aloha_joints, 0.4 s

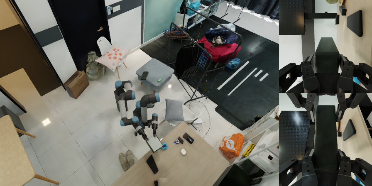R joints -299 -67 138 -251 -106 90, -203 -748 882, -71 -70 0, 0 0 -100, 42. L joints -300 -28 25 3 66 -90, -297 -725 882, -11 -99 0, 0 0 -100, 50. Camera -817 -1176 2728, 39 45 -80, 75 -66 0
[-5.237, -0.486, 0.438, 0.048, 1.155, -1.569, 0.59, -5.222, -1.168, 2.402, -4.372, -1.856, 1.573, 0.50]

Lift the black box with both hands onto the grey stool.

[-5.235, -0.490, 0.449, 0.040, 1.166, -1.569, 0.83, -5.222, -1.168, 2.402, -4.372, -1.856, 1.573, 0.02]
